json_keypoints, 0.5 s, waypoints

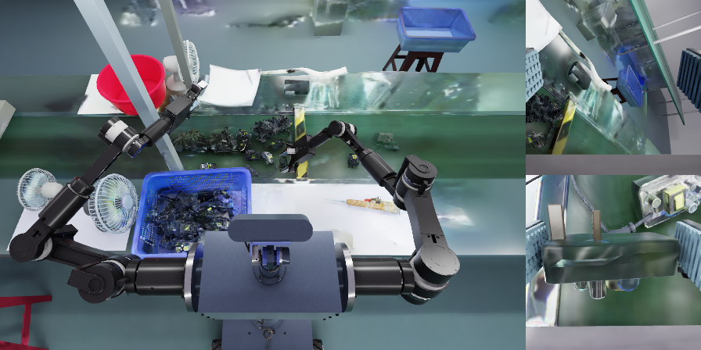R 587 -73 70, 6 54 -84, 99 4 10, 75. L 623 234 496, 88 -35 -30, 11 -47 87, 82. Camera -140 7 1266, 49 1 -87, 0 -100 -1
{"right": {"points": [580.5, -138.4, 170.5, 540.2, -75.6, 65.1, 634.7, -71.4, 74.3]}, "left": {"points": [516.8, 276.0, 532.6, 628.7, 209.5, 540.8, 617.3, 257.6, 451.7]}}

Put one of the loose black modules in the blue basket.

{"right": {"points": [613.4, -150.1, 274.2, 577.1, -87.8, 168.6, 665.1, -82.9, 178.4]}, "left": {"points": [516.8, 276.1, 532.5, 628.7, 208.9, 541.9, 617.3, 258.1, 450.5]}}
